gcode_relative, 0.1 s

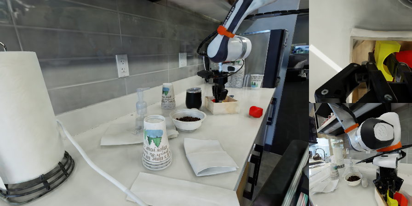R 441 -168 44, -1 0 -100, 80 -60 0, 25. Camera 44 558 302, 76 -58 -30, -62 -79 -6

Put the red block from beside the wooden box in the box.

G91 G1 X0.8 Y-0.6 Z15.2 A0.0 B0.0 C0.0 S28.9
